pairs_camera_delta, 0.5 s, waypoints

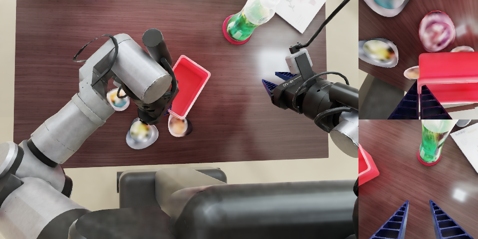R 235 -107 806, -42 -45 79, 86 -48 18, 40. L -31 -23 817, 13 22 97, 52 -85 12, 5. Camera 865, 18 -6 -98

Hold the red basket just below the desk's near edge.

R: position x=-20 y=+20 z=+14 rotation rx=-2.2 ry=+0.9 rz=-2.0 grip=-1 | L: position x=+50 y=+4 z=+10 rotation rx=-1.7 ry=+1.0 rz=+10.7 grip=-5
